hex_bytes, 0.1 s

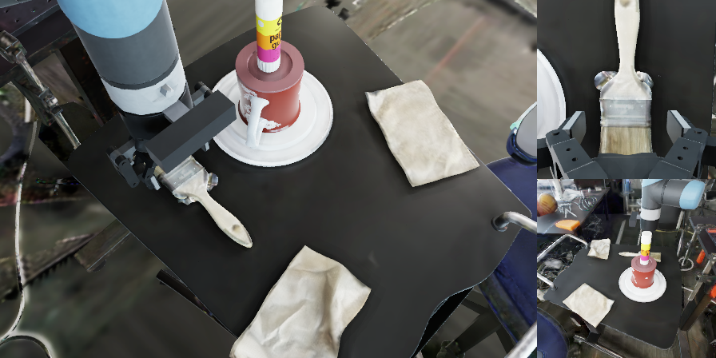R -117 489 273, 0 100 0, -71 0 -70, 74. Camera 541, 0 89 45, 100 0 0

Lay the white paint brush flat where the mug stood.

8018007B4800800800216
